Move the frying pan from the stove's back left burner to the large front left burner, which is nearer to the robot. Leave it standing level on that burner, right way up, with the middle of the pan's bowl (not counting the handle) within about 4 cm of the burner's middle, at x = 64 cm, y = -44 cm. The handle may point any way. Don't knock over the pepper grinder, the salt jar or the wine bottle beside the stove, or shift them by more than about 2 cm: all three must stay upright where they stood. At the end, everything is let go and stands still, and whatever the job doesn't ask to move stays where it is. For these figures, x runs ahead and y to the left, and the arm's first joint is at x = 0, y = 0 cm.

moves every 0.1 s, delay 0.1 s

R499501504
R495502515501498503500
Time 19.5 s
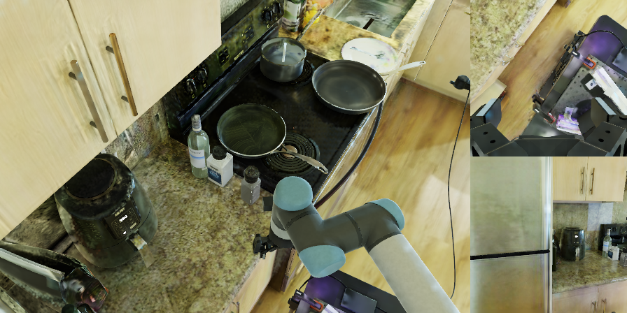C552 R524743356501600499600499506085

R490505532501495506500
R486508551502492509500
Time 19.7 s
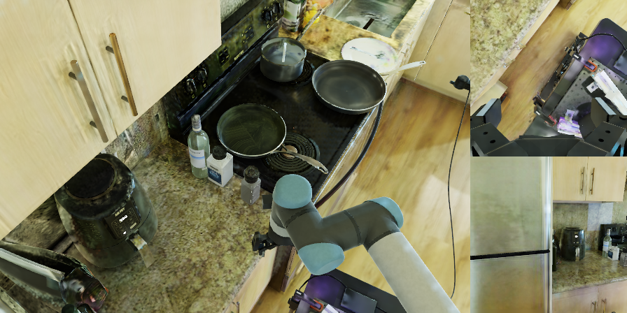C552 R523743359499600500600501508085

R486511567503490510500
R488514581506488512500
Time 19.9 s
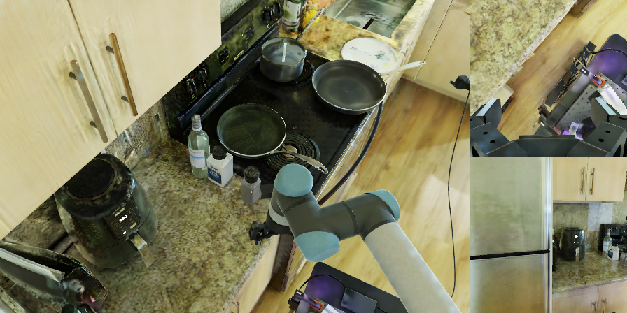C552 R520744369493600501599507513085

R493518592508487513500
R499522601511485513500
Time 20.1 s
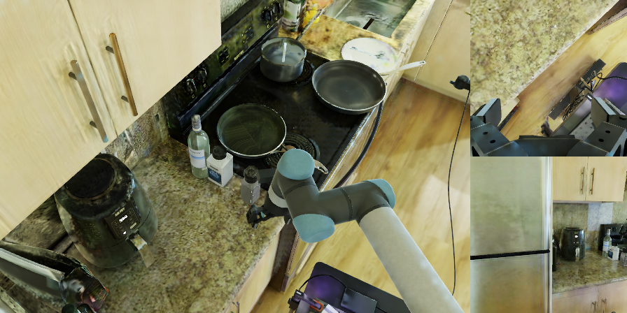C552 R518747384485599505597513522085

R508526606513484513500
R518529608516483512500
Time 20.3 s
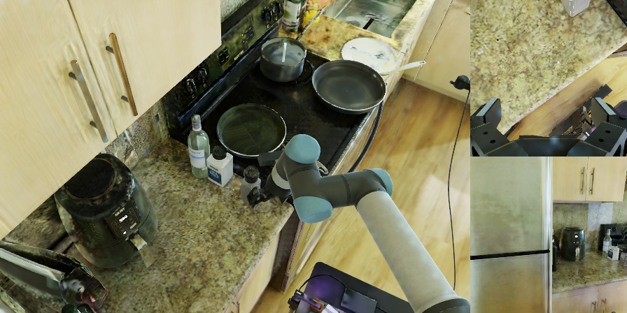C552 R519751403476597510593519532085

R528531606518484511500
R536533600520484508500
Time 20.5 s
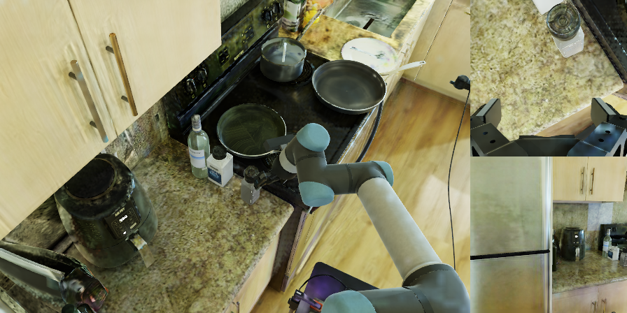C552 R522756423468593518587522544085

R542534591520485506500
R546534581520486504500
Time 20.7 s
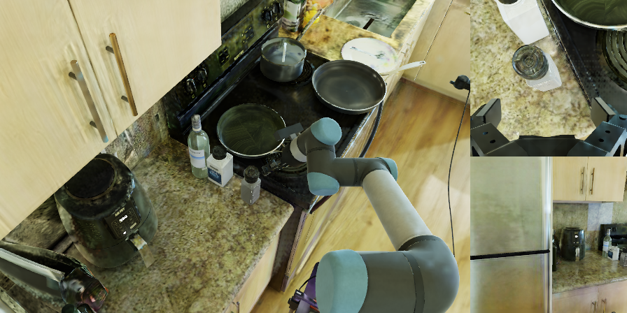C552 R529762442461588526581519555085

R548532569519488503500
R545530556517490502500
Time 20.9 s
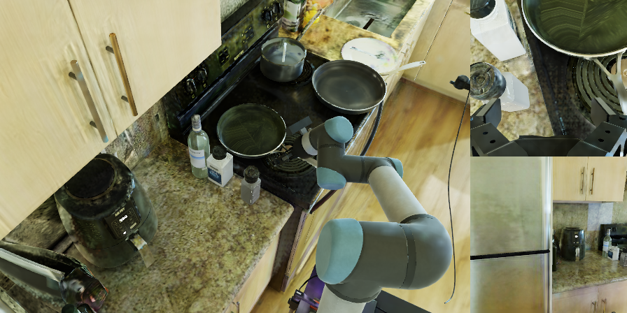C552 R540769459456582536574511566085

R540526543515491501500
R531521530511494500500
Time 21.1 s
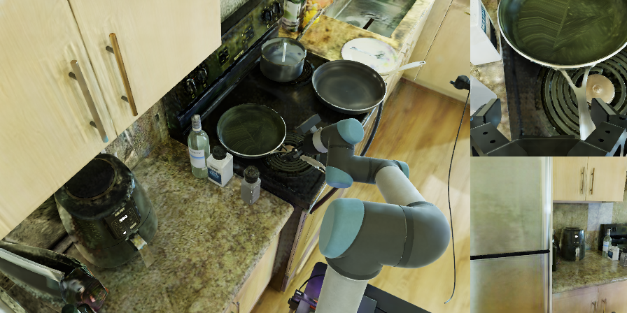C552 R546773466453579540571506570085

R520513517507496500500
R509507507
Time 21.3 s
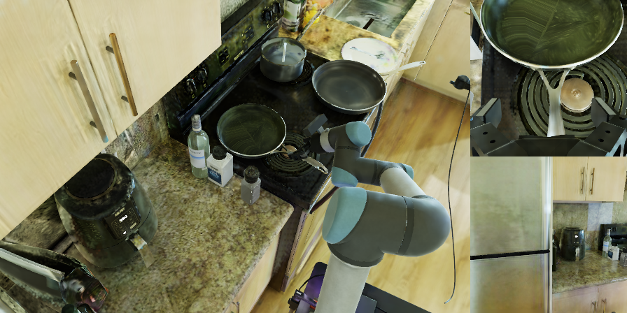C552 R552776471452576544568501573085

R503503502
R501502500
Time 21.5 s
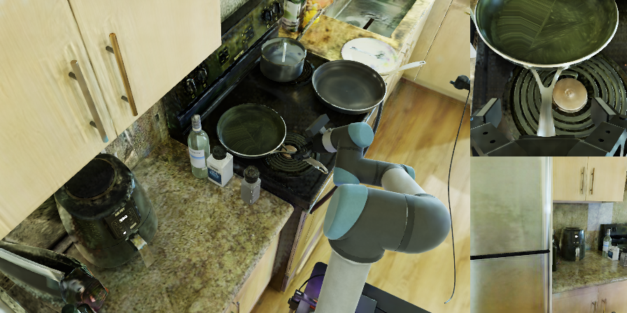C552 R553777472452575544567500574085

R501502500
R501503499
R501503499
R501502499
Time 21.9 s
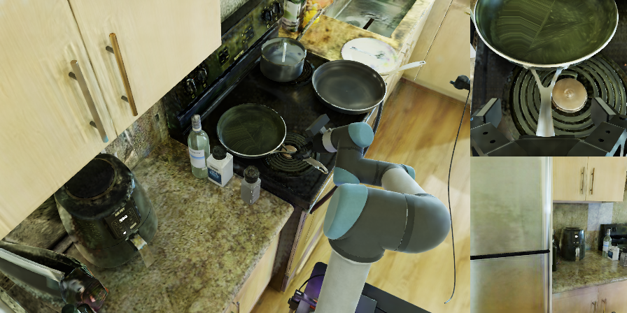C552 R553777472452575544567500574085

hold
hold
R498507501500500500460
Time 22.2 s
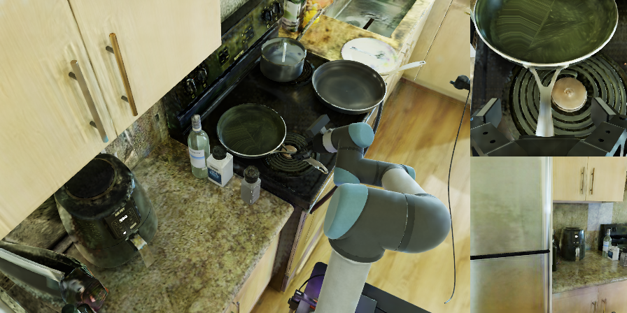C552 R553777472451575544567500574085

R497512502500500500460
R496516503500501500460
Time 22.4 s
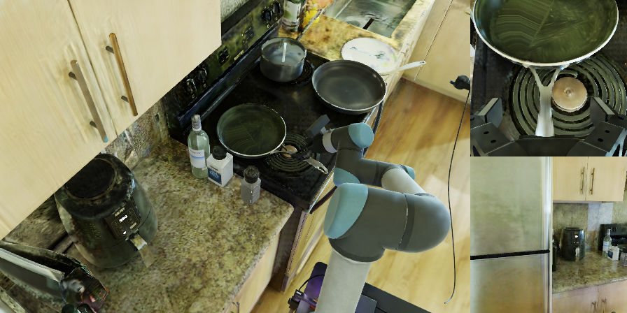C552 R553778472451575544567500574076

R495516502500501500472
R494516502500500500486
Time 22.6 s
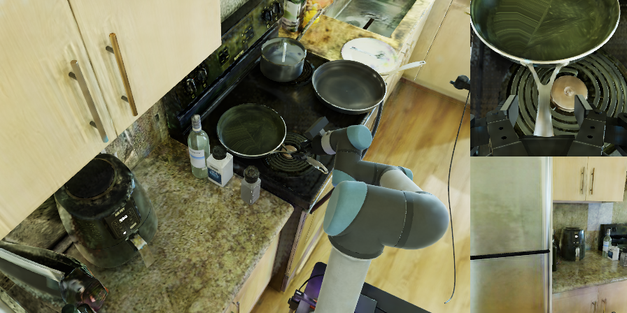C552 R553781473452575545568500573048

R494516502
R494516503
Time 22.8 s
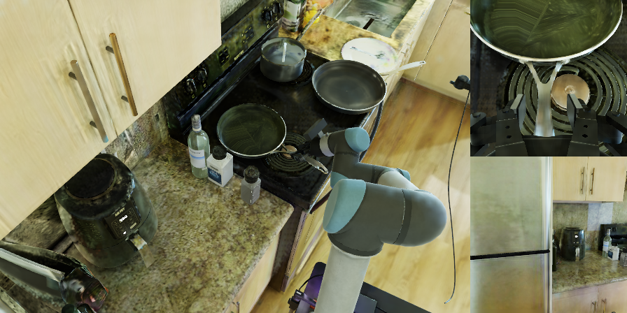C552 R552784474452575545568500573040

R493516504
R493515504500501500500
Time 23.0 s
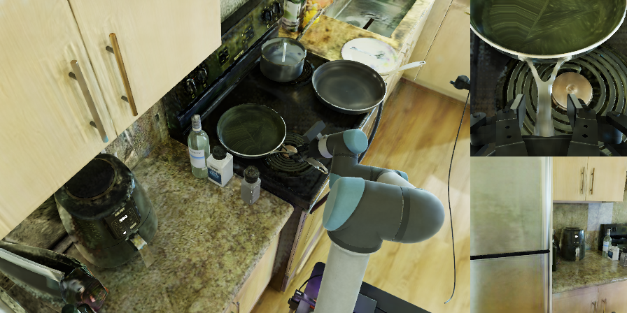C552 R552787474452575545568500573040

R493515504
R495509502
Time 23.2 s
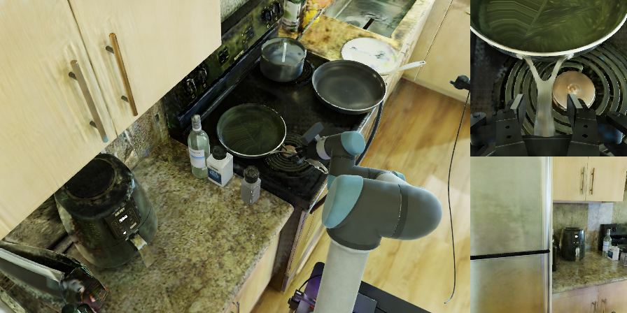C552 R551790475452575545568500573040

R496508502
R496506502
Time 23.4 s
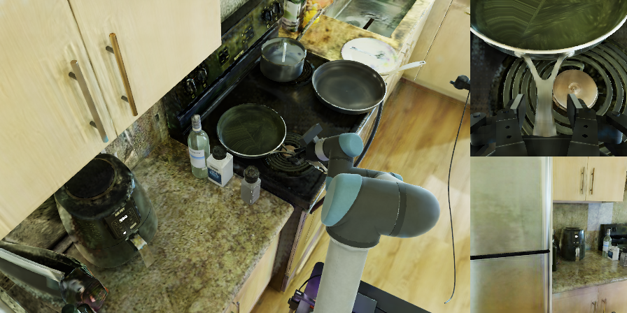C552 R550791475452575545569500573040

R496507502
R496504501
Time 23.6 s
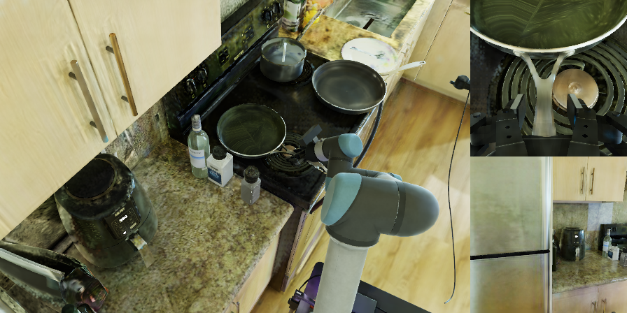C552 R550793476452575545569500573040

R497502501500500499460
R497500501500500499460
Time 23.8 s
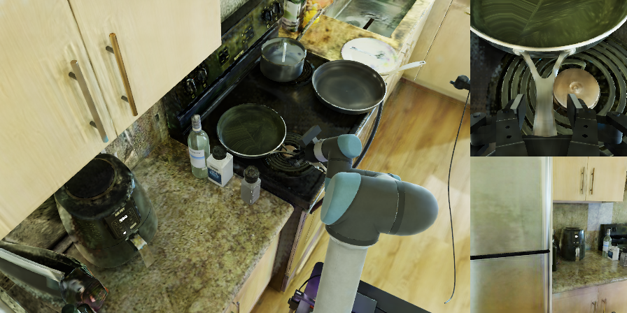C552 R550793476452575545569500573040

R498500501500499500461
R498499500500499500476
